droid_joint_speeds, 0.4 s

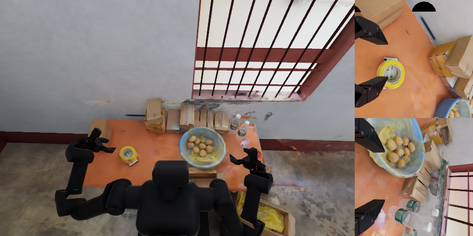R joints 27 -21 -49 -134 -10 52 63, 374 -433 175, 74 35 -58, 41 -91 -3, 108. L joints 16 58 34 -118 7 57 -76, 406 433 194, 41 -38 -83, -69 -72 -2, 80. Camera -191 -43 1388, 57 1 -82, 1 -100 -1

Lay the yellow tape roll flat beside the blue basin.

[0.00, 0.00, 0.00, 0.00, 0.00, 0.00, 0.00, 0.00, 0.09, 0.11, -0.28, -0.31, -0.06, 0.21, 0.11, 0.37]
